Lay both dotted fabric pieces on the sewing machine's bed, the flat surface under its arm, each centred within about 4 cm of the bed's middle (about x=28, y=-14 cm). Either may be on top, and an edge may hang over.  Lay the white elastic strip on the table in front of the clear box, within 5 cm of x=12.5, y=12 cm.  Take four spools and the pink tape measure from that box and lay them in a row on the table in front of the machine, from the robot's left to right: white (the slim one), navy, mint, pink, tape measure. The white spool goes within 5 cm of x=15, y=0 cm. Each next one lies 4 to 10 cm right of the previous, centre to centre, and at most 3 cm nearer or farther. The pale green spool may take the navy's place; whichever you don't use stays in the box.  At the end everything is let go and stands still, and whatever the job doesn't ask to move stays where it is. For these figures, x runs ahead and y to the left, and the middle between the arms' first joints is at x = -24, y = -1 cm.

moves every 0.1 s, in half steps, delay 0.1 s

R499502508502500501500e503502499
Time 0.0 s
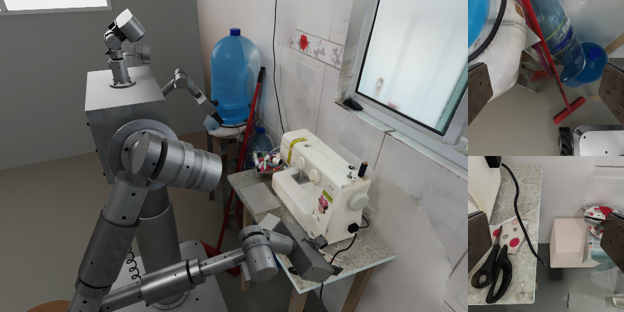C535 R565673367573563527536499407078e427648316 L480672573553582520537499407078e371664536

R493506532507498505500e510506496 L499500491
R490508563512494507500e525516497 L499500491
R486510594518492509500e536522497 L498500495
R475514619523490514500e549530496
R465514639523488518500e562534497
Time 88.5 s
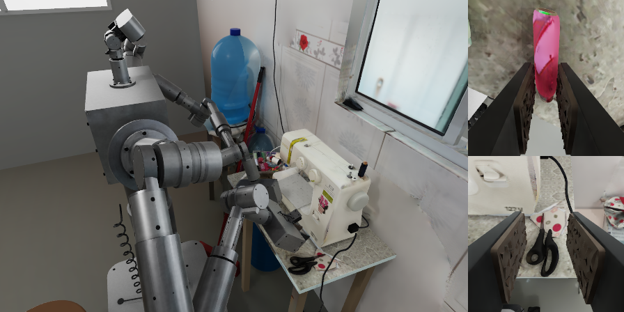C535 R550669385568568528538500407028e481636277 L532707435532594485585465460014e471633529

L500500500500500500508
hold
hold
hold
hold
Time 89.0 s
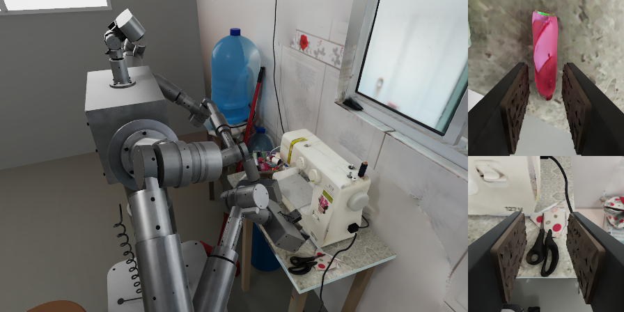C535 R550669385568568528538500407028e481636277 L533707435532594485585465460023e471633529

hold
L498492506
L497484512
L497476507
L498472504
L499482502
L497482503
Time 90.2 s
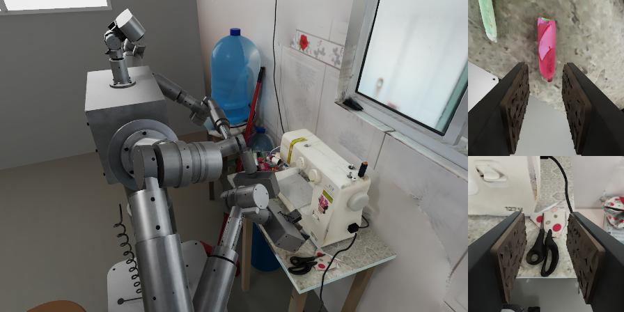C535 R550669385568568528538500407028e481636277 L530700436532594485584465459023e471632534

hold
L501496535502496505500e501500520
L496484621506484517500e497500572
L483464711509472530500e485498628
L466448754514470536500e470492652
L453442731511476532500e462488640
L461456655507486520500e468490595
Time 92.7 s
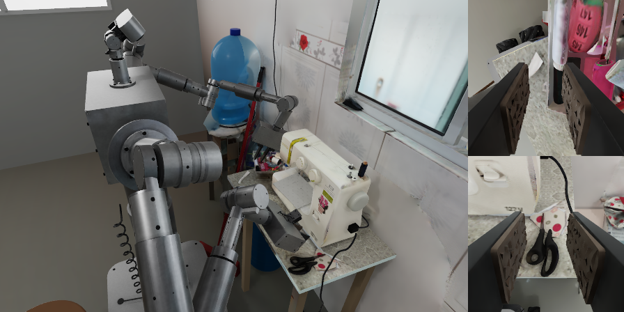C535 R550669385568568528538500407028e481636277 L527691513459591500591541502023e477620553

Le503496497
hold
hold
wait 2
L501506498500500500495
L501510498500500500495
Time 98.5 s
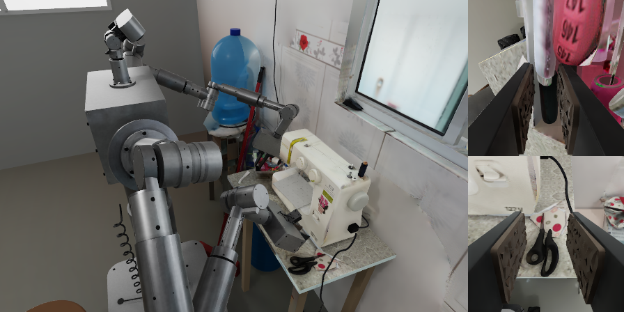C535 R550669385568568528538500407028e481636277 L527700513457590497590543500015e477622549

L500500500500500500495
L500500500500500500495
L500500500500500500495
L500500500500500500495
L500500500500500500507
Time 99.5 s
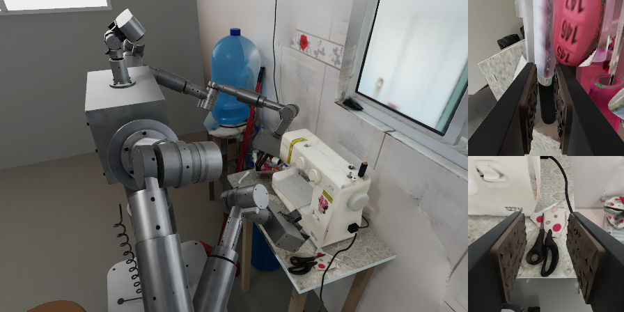C535 R550669385568568528538500407028e481636277 L527700513457590497590543500011e477622549

L503484503
L501488503499498497500
L497488503500498496500
L497482501500500489500
L501480498500500483500
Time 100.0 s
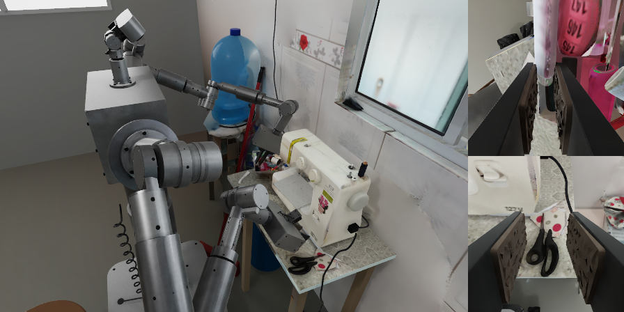C535 R550669385568568528538500407028e481636277 L527697513458591496591542499011e476621552

L494480498500500478500
L489480495500500478500
L488486497500498485500
L496494500500498494500
hold
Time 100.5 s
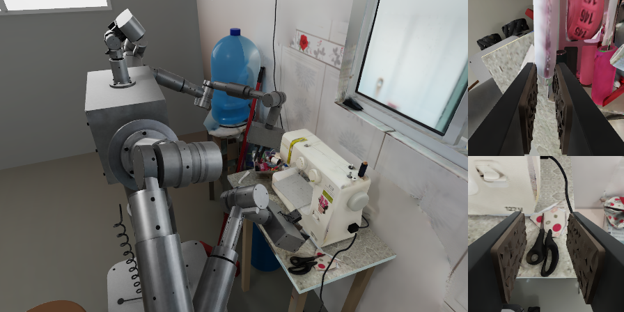C535 R550669385568568528538500407028e481636277 L525691511475597497597525499011e470625563

hold
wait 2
L497502490502504496500e498504499
L490508461504514484500e493510495
L478512422506524474500e491520490
L461512394504530469500e490524483
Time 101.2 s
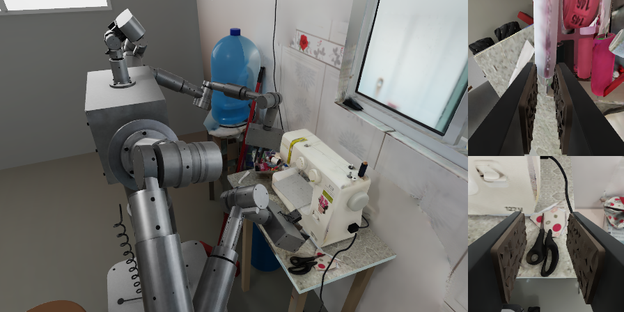C535 R550669385568568528538500407028e481636277 L524692506483599500598517494011e468627563

L451506383498532469500e488526482
L445502396493528474500e488522487
L460500430495518485500e491514490
L483500474498508495500e498506495
L496500494
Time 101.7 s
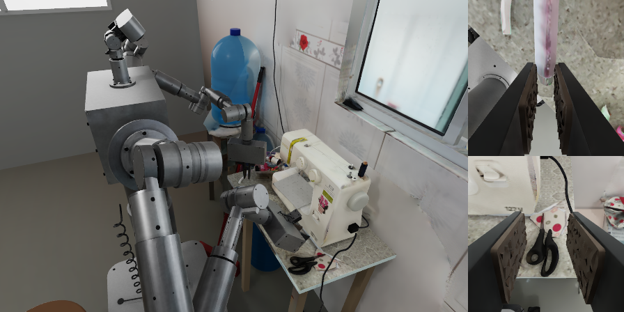C535 R550669385568568528538500407028e481636277 L513693482504600500596496472011e466632559

hold
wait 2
L506516481501506492500e497506490
L511546442500518478500e494520472
L506552431499524476500e491524468
L500526463500514489500e494512483
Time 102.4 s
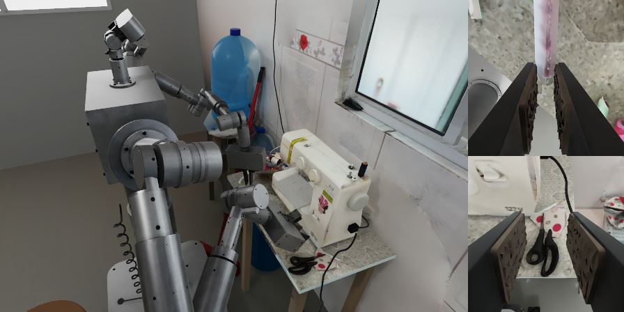C535 R550669385568568528538500407028e481636277 L515699475515599499593486465011e465634557

L497506492
hold
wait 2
L501512498
L499524497
L499516497
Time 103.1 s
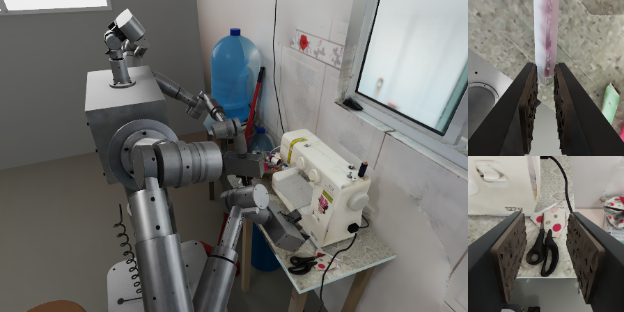C535 R550669385568568528538500407028e481636277 L515702472517598498591483461011e465636555

L498516499
L498518499
L498516499
L500510500
L500506500
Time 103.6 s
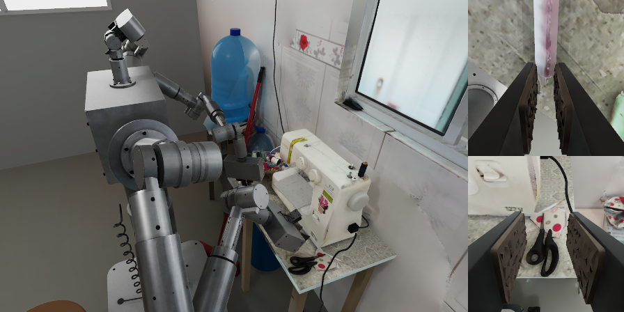C535 R550669385568568528538500407028e481636277 L515706472517598499591483461011e464637555

L500504500500500500514
L500502500500500500511
hold
hold
hold
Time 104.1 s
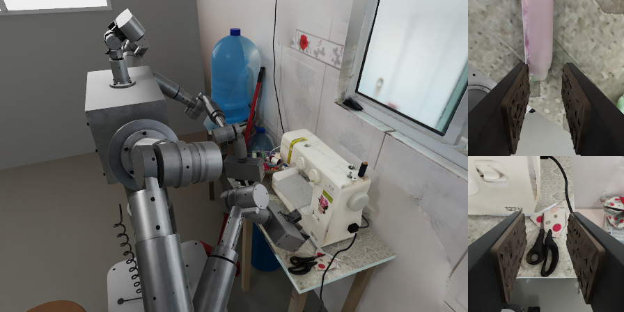C535 R550669385568568528538500407028e481636277 L515707472517598499591483462022e463637555

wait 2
L501488503
L501476507
L500484504
L499484502
L497478501
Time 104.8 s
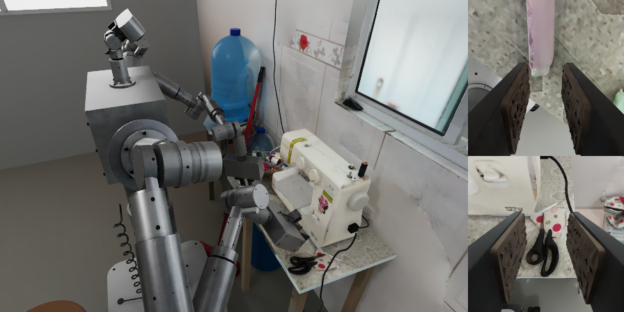C535 R550669385568568528538500407028e481636277 L514705472517599499591484461022e464637555

L496474500
L496472500
L498482499
L500494500
hold
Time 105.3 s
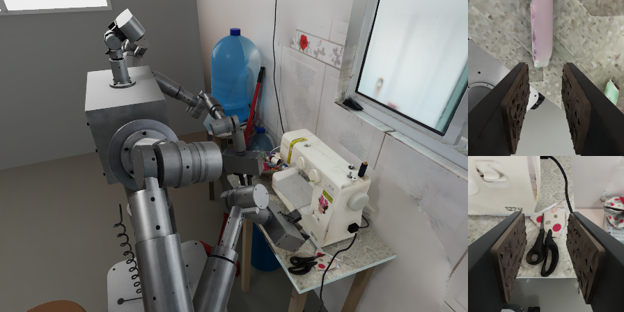C535 R550669385568568528538500407028e481636277 L513699472517599499591484461022e465635555

hold
L516498535499490502500e494500519
L551490624499470508500e476496564
L575480723499450513500e454488609
L568470778498442514500e436482630
L542466763495446511500e433478617
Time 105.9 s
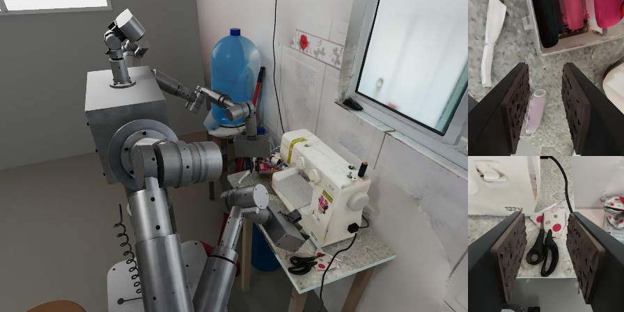C535 R550669385568568528538500407028e481636277 L525695504511599501598489485022e459634569

L516472677495464507500e449482577
L502488574498486504500e479492530
L499498513
hold
hold
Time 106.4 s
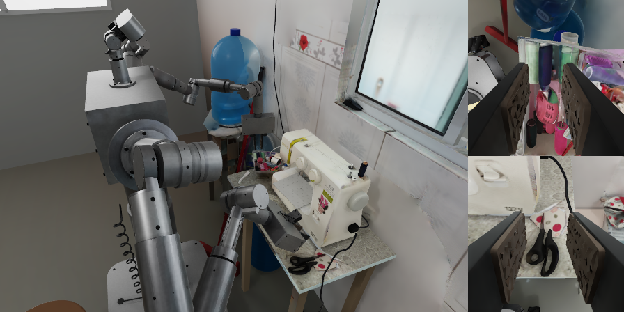C535 R550669385568568528538500407028e481636277 L529690535506600501600494507022e450630584

hold
L500508500e498502499
L501524498e494508498
L501528498e495510496
L498516499e496506498
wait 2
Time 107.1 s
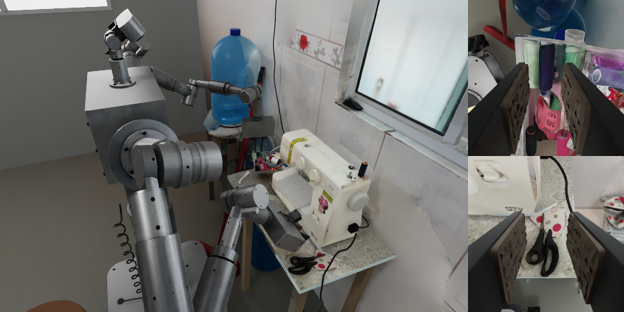C535 R550669385568568528538500407028e481636277 L529694535506600501600494507022e450632584

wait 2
L501504498500502504500
L503508499501504509500
L503510497500504511500
L503506497499504508500
L501506498
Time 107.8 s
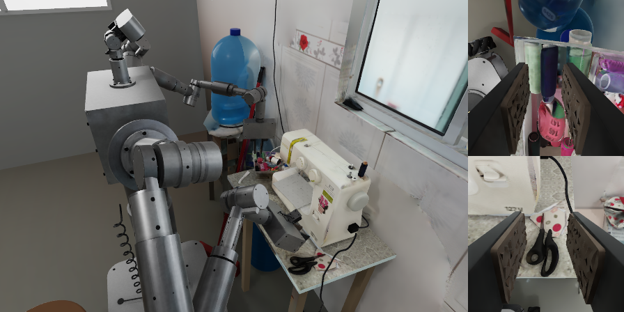C535 R550669385568568528538500407028e481636277 L529697535500600501600500505022e452631582

L501508498
L500508500
L500506500
L500506500
L500506500
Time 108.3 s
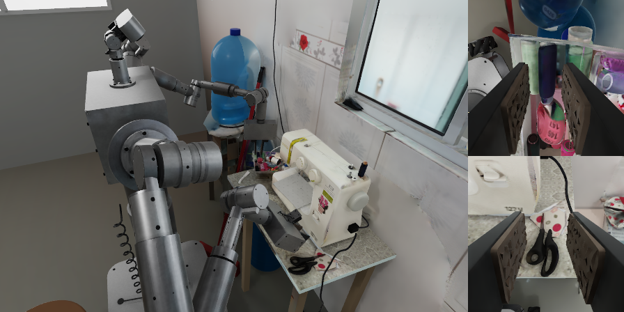C535 R550669385568568528538500407028e481636277 L529698534499600500600501504022e453631581

L500504500
L500504500
L500506500
L498504499
L498504499
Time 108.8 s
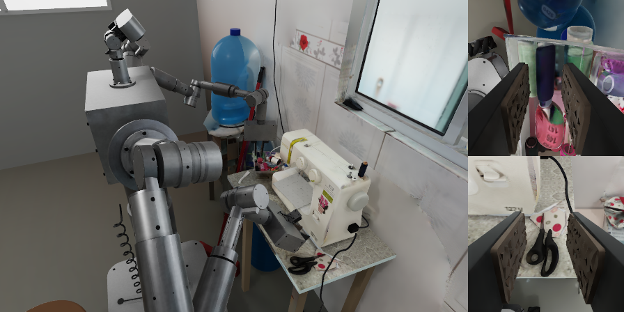C535 R550669385568568528538500407028e481636277 L529699534499600500600501504022e453631581

L500506500
L500506500
L500504500
L500504500
L500504500
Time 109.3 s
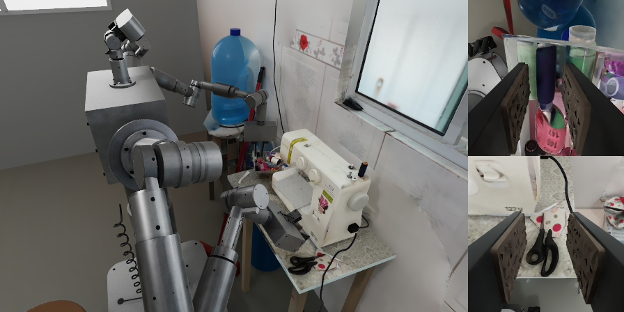C535 R550669385568568528538500407028e481636277 L529700534499600500600501504022e453632581

hold
L500502500500500500495
L500502500500500500495
L500500500500500500494
L498500499500500500494
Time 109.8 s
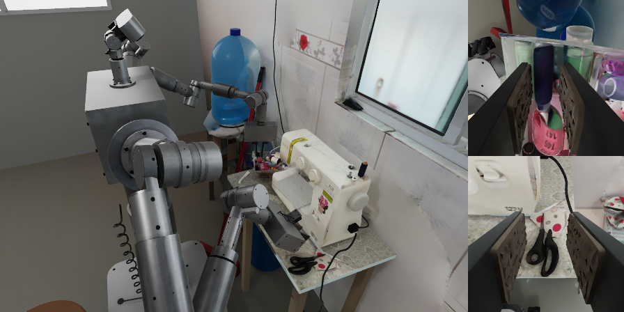C535 R550669385568568528538500407028e481636277 L530700535500600501600500504019e453632581

L498500499500500500494
L500500500500500500495
L502500501500500500495
L502500501500500500495
L500500500500500500495
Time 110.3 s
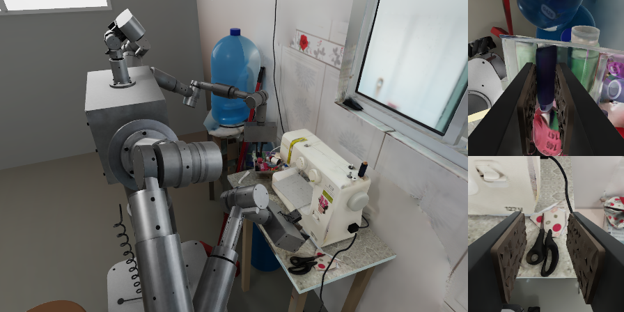C535 R550669385568568528538500407028e481636277 L529701534500600500600500504012e452632581

L500500500500500500507
hold
hold
hold
L501488503
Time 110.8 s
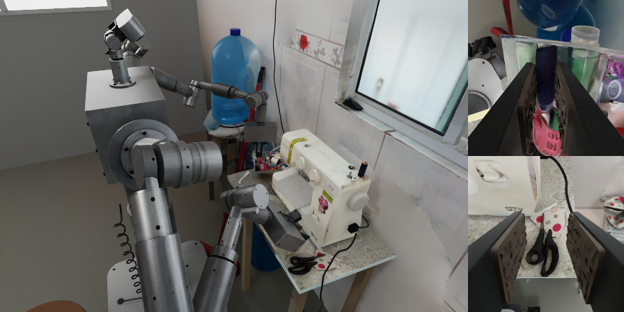C535 R550669385568568528538500407028e481636277 L529701534500600500600500504012e452632581

L502476505
L503480503
L499484502500500485500
L497482501501500472500
L487484499502500473500
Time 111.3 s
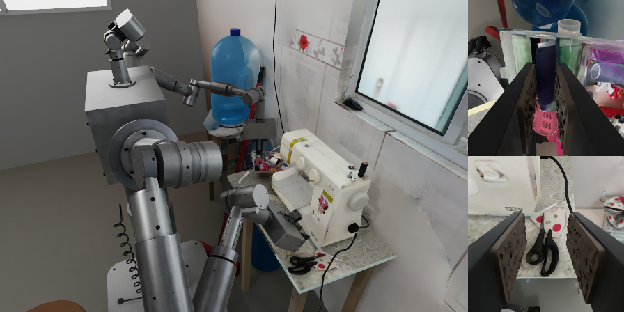C535 R550669385568568528538500407028e481636277 L530696534507600500600493503012e450632583

L483484495502500475500
L483486493500500478500
L483486495500500483500
L480486490500500485500
L479488489500500485500
